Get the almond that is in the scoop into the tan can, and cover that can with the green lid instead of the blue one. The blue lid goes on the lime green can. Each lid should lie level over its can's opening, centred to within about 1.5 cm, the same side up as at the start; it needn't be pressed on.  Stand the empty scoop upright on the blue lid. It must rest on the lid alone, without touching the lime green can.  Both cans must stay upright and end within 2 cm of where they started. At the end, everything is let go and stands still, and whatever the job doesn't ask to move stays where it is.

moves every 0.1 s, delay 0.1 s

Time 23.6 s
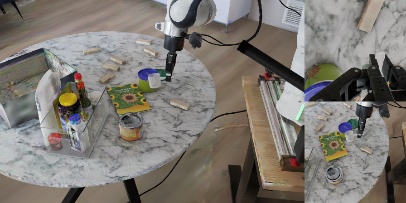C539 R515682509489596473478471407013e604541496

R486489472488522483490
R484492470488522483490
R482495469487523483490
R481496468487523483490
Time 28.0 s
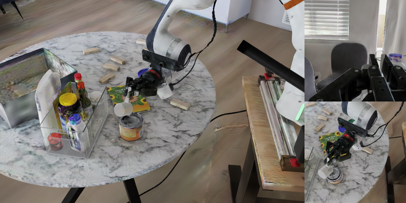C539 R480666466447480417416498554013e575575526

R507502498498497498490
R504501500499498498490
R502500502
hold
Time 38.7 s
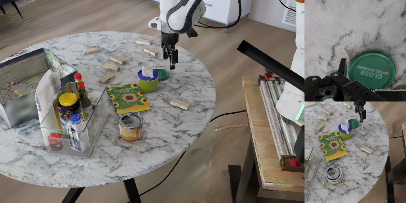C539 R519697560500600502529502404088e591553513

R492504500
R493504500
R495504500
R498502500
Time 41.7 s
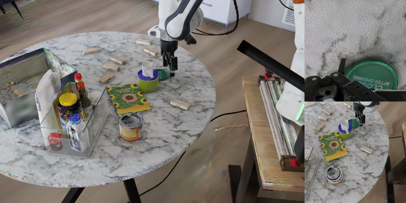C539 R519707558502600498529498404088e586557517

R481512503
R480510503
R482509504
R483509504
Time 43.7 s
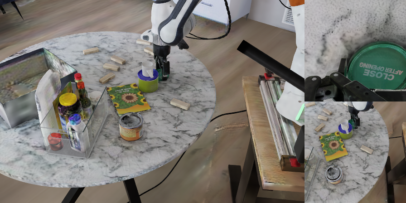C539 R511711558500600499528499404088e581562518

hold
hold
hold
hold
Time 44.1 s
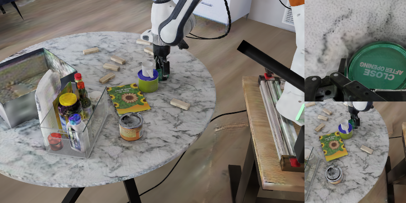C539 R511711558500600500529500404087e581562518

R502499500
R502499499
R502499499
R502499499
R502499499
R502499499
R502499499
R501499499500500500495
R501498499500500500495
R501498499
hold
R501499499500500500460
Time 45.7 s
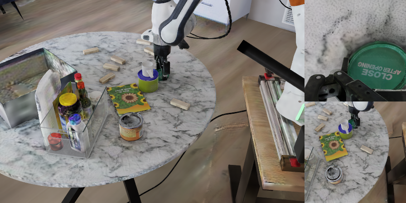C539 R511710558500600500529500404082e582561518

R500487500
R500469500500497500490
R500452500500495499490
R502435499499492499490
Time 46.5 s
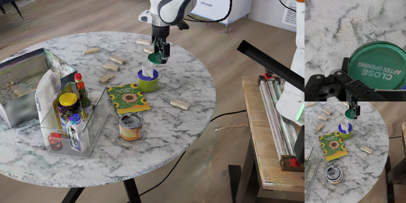C539 R509680558500600502539502408082e594549509

R497433467498483499490
R493451457497484499490
R491466452497485499490
R490478451497486499490
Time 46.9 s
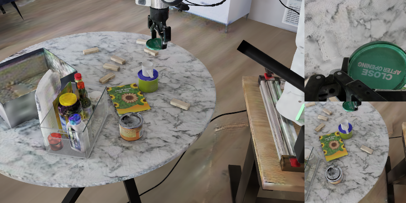C539 R506665547500600502551502414082e601543502

R489489451497488499490
R489494451497489499490
R488496451497490499490
R492497465498492499490
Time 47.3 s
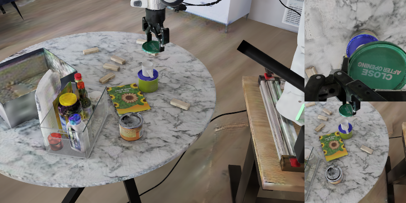C539 R503664534500600502559501419082e603542498

R491496465498493500490
R490496463498494500490
R488496457498493500490
R490496465498495500490
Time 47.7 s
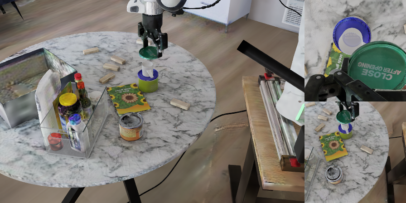C539 R500664524500600501564501423082e602542496

R489496464499495499490
R488496462499495499490
R486496457499494499490
R488496467499495499490
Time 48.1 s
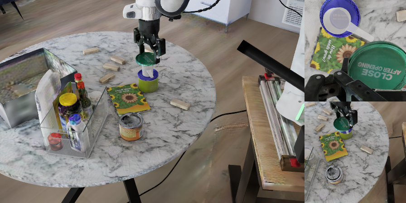C539 R498664512500600501568501427082e602542494

R486496466499494499490
R484495465499494499490
R481495459499493499490
R482496468499495499490
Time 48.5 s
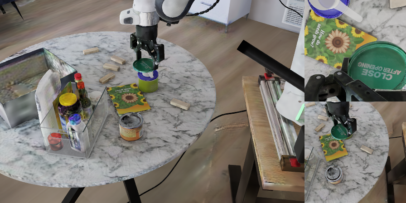C539 R495663501499600501573501431082e601542492

R481498466499495499490
R480500464499494498490
R478501458498494498490
R476505454498493498490
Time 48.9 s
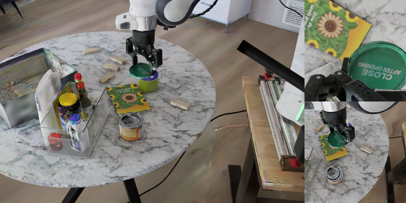C539 R493663491499600501577502436082e600543490

R475508453498492498490
R476510458499492498490
R477519461499492498490
R478526464498491498490
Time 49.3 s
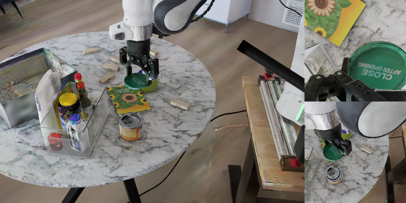C539 R489666477499600502582502443082e594545489

R480525471498493498490
R479532476498493499490
R479537479498492500490
R480542484498492500490
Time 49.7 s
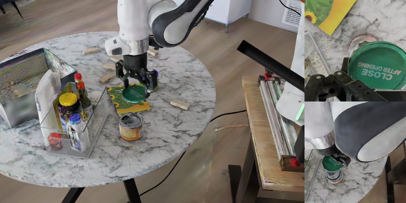C539 R487673471500600502586501449082e589549489

R482542487497493500490
R483534491497494500490
R484528494498495500490
R485523496498495500490
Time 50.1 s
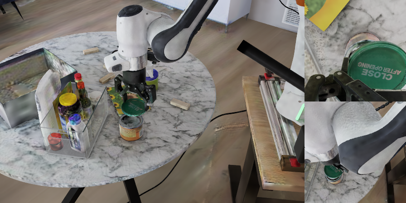C539 R487685468501600501589500454082e582553490

R485519497498496500490
R485517497498496500490
R486515498498496501490
R486513498499496501490
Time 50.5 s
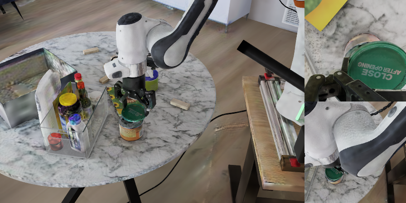C539 R486689468501600501589499455082e580555491

R487512499499496501490
R487512499499497500490
R487512499498497500490
R487511499
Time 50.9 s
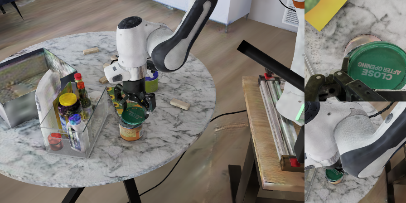C539 R486692468501600501590500456082e578557491

R486509499
R486507499
R486505499
R487504499
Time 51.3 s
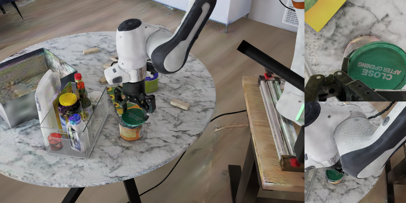C539 R486693468501600501590499456082e578557491

R487504500
R489504500
R492504499
R496502499
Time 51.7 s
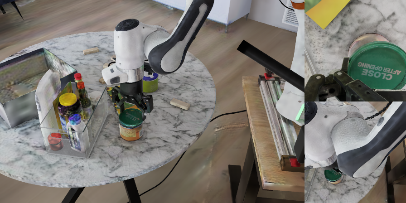C539 R483694468500600500591500458082e576559491

hold
R501499499
R502498499
R503498500
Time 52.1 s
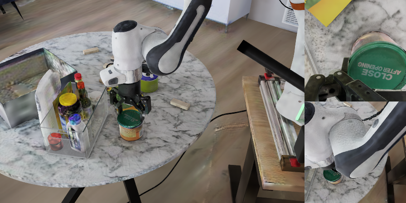C539 R482694467500600499591499459082e575560492

R503498500
R503498500
R503498500
R503498500
R503498500
R503498500
R503498500
R503498501
R503498501
R503498501
R503499501
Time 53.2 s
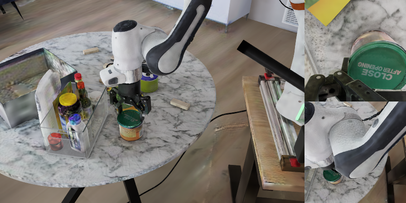C539 R482694467500600499591499458082e575560491

R503500501
R502500500
hold
hold
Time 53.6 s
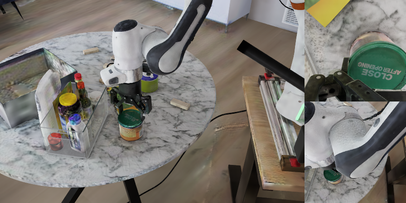C539 R483694468501600500591499458082e576559491

hold
hold
R500500500500500500514
R500500500500500500506
R500501500500500500506
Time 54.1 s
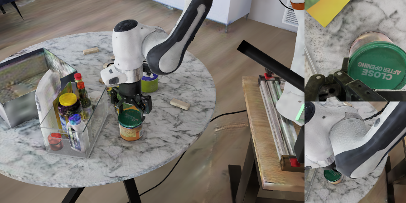C539 R483694468501600500591499458087e576559491

hold
R501495502
R502489504
R508472509
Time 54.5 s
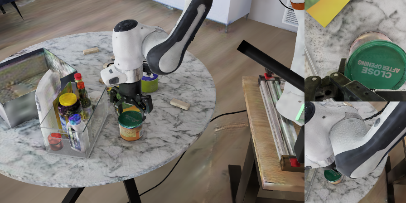C539 R483692468501600500591499458088e578557491

R514458514
R526457516
R537462515
R546470513
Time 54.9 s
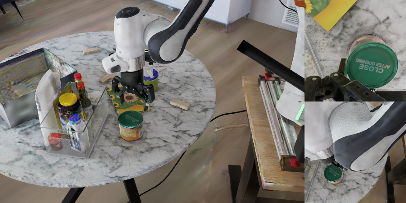C539 R489681472501600499591499458088e586551491

R538482508
R539485508
R539485507
R541484508
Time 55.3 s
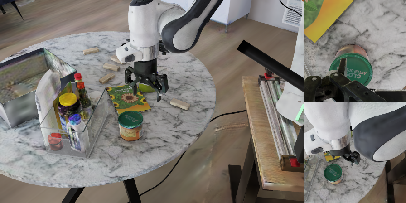C539 R499677474503600500591497458088e595545489

R531485507
R528485507501499503500
R524487506501499503500
R521489505500499503500
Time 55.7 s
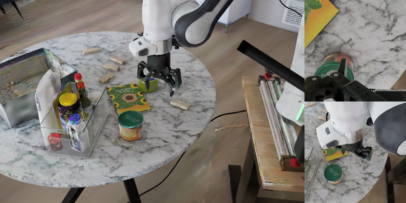C539 R509673476503600500591497458088e605541486

R518490505500499503500
R514491505500499503500
R510492504501499503500
R504495502
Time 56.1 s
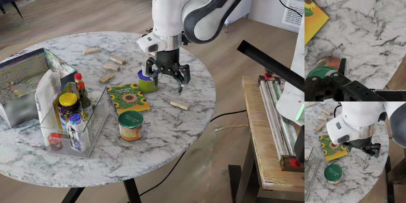C539 R516670478503600500591497458088e612538484

R502496502
R502496501
R503496501
R503495502
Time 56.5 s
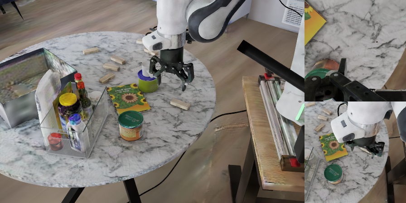C539 R518670478503600500591498458088e615538483

R502495502
R499496501
R497497501
R496498501
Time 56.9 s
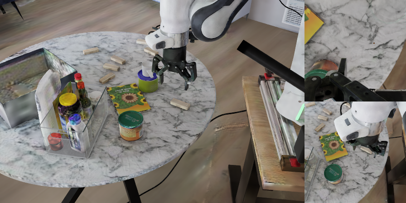C539 R520669478502600500591498458088e617537482

R495498500
R494498500
R494499500
R495499500
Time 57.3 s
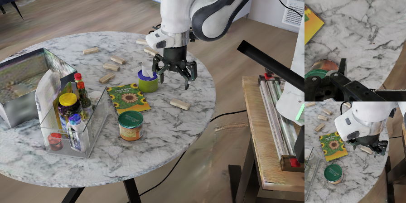C539 R519669479501600500591499458088e617537482

R496500499
R497500499
hold
hold
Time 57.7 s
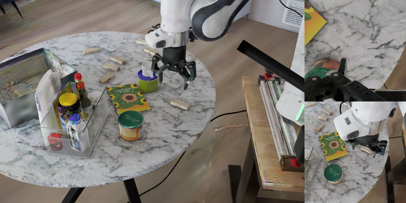C539 R518668478500600500591500458088e617537482

hold
hold
hold
hold
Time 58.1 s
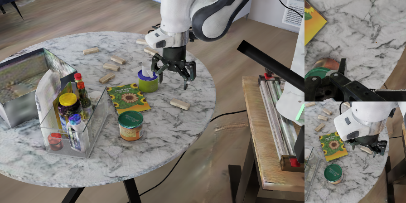C539 R518668478500600500591500458088e617537482

hold
hold
hold
hold
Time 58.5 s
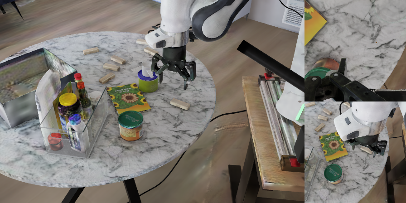C539 R518668478500600500591500458088e617537482

hold
hold
hold
hold
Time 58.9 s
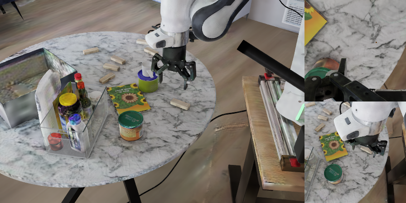C539 R518668478500600500591500458088e617537482

done
